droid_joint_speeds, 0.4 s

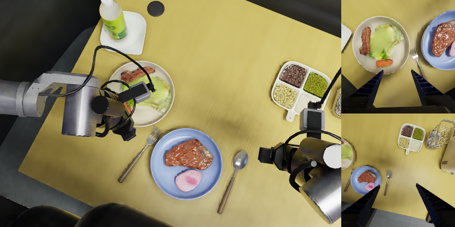R joints -63 -83 48 -127 -81 78 -43, 359 -241 233, 29 8 -95, 26 -97 0, 102. L joints -45 66 -58 -126 54 72 54, 312 169 90, 22 -16 -96, -60 -80 0, 81. Camera 183 -20 1008, 20 8 -98, 39 -92 0

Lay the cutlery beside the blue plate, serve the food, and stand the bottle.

[0.00, 0.00, 0.00, 0.00, 0.00, 0.00, 0.00, 0.00, 0.12, 0.22, 0.13, 0.24, 0.23, -0.25, 0.39, 0.19]
